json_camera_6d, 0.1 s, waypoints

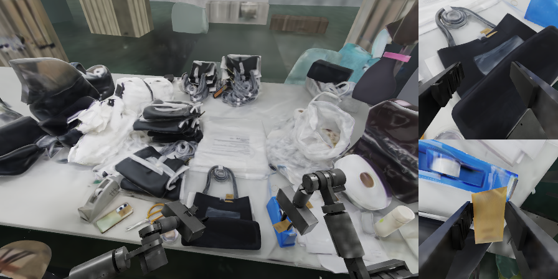R 330 358 849, 1 73 68, 36 63 -69, 37. L -37 328 877, 52 14 84, 72 47 -52, 57. Base. Camera 966, 0 -73 -68
{"right": {"position": [0.330, 0.358, 0.849], "rotation": [0.933, -0.249, 0.260, 0.360, 0.632, -0.686], "gripper": 0.037}, "left": {"position": [-0.037, 0.328, 0.877], "rotation": [0.467, -0.873, -0.141, 0.716, 0.467, -0.518], "gripper": 0.057}, "base": [0.000, 0.000, 0.000]}

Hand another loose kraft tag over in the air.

{"right": {"position": [0.253, 0.350, 0.854], "rotation": [0.963, -0.188, 0.195, 0.271, 0.653, -0.707], "gripper": 0.028}, "left": {"position": [0.032, 0.339, 0.862], "rotation": [0.535, -0.805, -0.255, 0.539, 0.559, -0.630], "gripper": 0.056}, "base": [0.000, 0.000, -0.001]}
